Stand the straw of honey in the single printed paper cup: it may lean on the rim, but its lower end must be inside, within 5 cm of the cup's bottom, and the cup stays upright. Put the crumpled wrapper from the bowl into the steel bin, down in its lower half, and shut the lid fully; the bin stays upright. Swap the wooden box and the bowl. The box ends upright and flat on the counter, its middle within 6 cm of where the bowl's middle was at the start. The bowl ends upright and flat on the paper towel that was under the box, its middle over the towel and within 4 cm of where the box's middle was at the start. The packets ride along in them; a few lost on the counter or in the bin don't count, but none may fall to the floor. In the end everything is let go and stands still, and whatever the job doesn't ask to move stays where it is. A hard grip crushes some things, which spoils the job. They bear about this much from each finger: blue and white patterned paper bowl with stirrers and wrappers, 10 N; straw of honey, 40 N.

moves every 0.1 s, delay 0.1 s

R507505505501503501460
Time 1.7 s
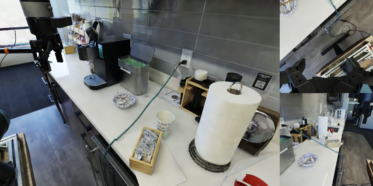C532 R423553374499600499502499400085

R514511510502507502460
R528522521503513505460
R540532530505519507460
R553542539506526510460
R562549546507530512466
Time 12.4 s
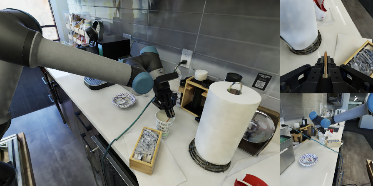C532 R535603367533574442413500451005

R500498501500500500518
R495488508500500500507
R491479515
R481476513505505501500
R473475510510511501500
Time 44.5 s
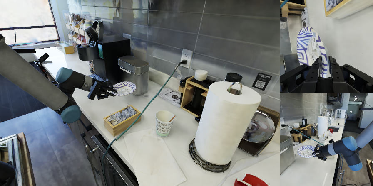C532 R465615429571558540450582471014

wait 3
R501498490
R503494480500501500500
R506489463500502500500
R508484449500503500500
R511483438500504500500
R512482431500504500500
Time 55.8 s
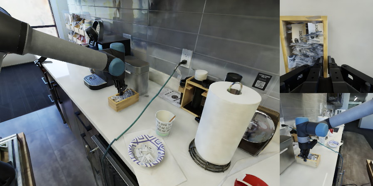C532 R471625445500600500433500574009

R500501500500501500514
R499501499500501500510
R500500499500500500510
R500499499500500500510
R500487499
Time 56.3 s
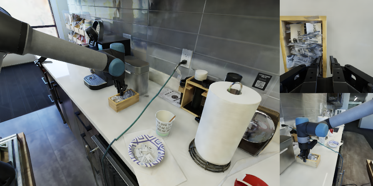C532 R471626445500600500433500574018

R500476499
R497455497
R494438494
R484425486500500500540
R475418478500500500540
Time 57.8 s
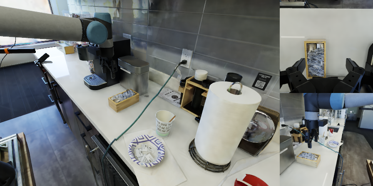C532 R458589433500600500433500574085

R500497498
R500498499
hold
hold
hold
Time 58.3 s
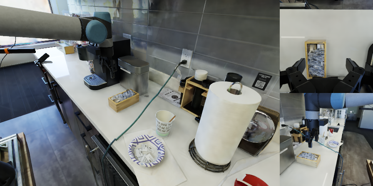C532 R457588433500600500433500574085

hold
hold
hold
hold
hold
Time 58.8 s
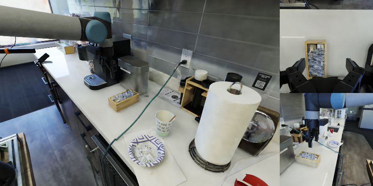C532 R457588433500600500433500574085

hold
hold
hold
hold
hold
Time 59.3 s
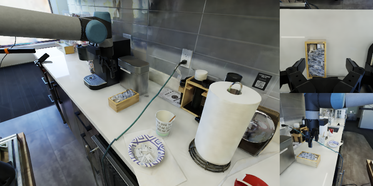C532 R457588433500600500433500574085

done
